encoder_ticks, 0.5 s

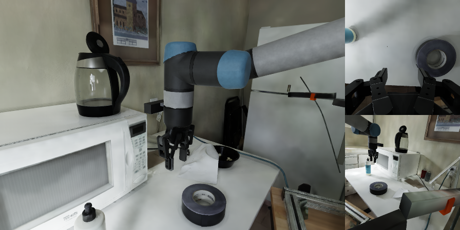R joints -175 -90 108 -108 -90 5, 458 178 245, 0 0 -100, 0 -100 0, 53. Camera 191 550 503, 59 -76 -27, -79 -61 2
61,1025,3278,817,1023,2109,53

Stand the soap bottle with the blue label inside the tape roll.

255,1213,3015,895,1024,2302,52
